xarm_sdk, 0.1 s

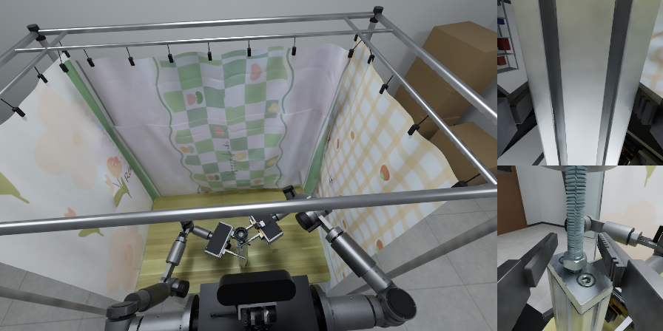R 303 43 334, -47 88 -6, 88 47 4, 38. L 297 23 216, -44 -90 -1, 90 -44 -1, 61. Camera -45 10 1294, 62 -3 -79, -8 -100 -2
right.set_servo_cartesian([302.9, 42.7, 334.4, 146.9, -85.9, 151.0])
right.set_gripper_position(347)
left.set_servo_cartesian([297.4, 22.8, 215.9, -117.9, 89.1, 125.8])
left.set_gripper_position(560)

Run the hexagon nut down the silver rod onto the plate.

right.set_servo_cartesian([302.6, 41.8, 331.2, 179.4, -83.0, 123.4])
right.set_gripper_position(354)
left.set_servo_cartesian([297.9, 22.7, 218.8, -115.8, 89.1, 125.9])
left.set_gripper_position(183)
